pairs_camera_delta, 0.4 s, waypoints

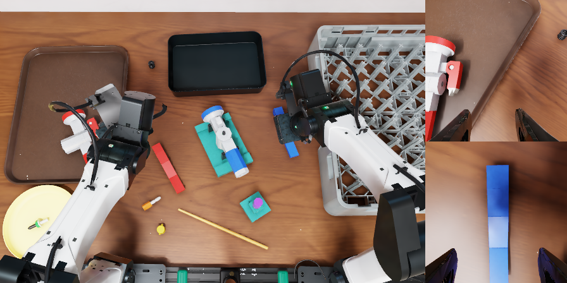R 194 -37 881, -7 1 100, 97 -24 7, 59. L -211 -51 809, -37 -35 86, 85 -51 16, 32. Camera 898, 0 -34 -94

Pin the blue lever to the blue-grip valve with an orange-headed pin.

R: position x=-1 y=+2 z=+25 rotation rx=-1.3 ry=+0.5 rz=-1.0 grip=+1 | L: position x=-49 y=-8 z=+4 rotation rx=-0.9 ry=+0.2 rz=+2.2 grip=-1
